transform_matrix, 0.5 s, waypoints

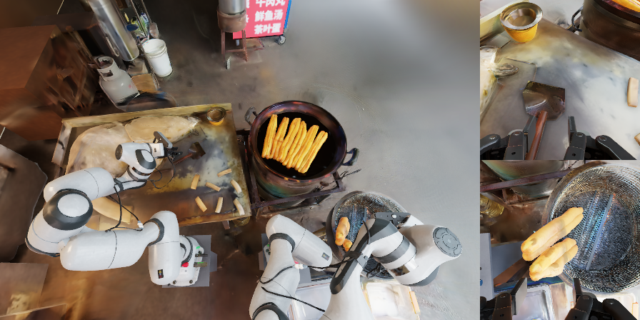R 0 -570 449, 12 -9 -99, -6 -100 8, 57. L 530 313 293, 44 -50 -75, -74 -67 2, 42. Camera -80 -31 1335, 46 -1 -89, -3 -100 0
right matrix: 0.992 -0.057 0.116 0.000 -0.047 -0.995 -0.086 -0.570 0.120 0.080 -0.990 0.449; gripper: 0.057
left matrix: 0.512 -0.740 0.436 0.530 -0.548 -0.673 -0.497 0.313 0.662 0.016 -0.750 0.293; gripper: 0.042

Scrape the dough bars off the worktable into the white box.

right matrix: 0.998 -0.050 0.030 -0.162 -0.046 -0.991 -0.123 -0.607 0.036 0.121 -0.992 0.324; gripper: 0.058
left matrix: 0.331 -0.868 0.370 0.584 -0.578 -0.496 -0.648 0.306 0.746 0.001 -0.666 0.158
